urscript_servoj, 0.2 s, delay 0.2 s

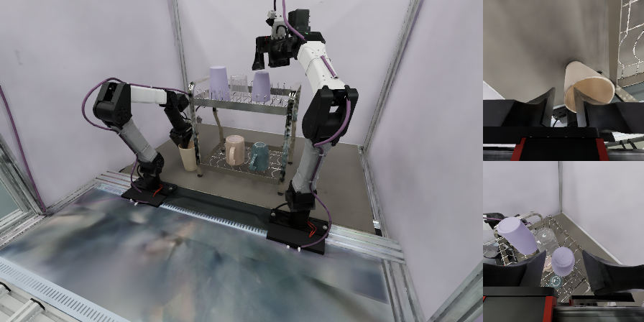R joints 29 79 110 -42 -23 -8, 299 -75 474, 59 78 -19, 80 -60 3, 83. L joints -3 66 50 -56 8 14, 206 278 107, 29 -16 -95, -33 -94 6, 42. Camera -578 -304 584, 81 29 -51, 34 -94 0
servoj([0.5107, 1.3743, 1.9115, -0.7396, -0.3972, -0.1400]) # right
rq_move(26) # right
servoj([-0.0578, 1.1516, 0.8664, -0.9753, 0.1367, 0.2429]) # left
rq_move(140) # left

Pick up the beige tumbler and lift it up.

servoj([0.4008, 1.3525, 2.0636, -0.9553, -0.5223, -0.0104]) # right
rq_move(25) # right
servoj([-0.0443, 1.1418, 0.8631, -0.9607, 0.1467, 0.2634]) # left
rq_move(255) # left
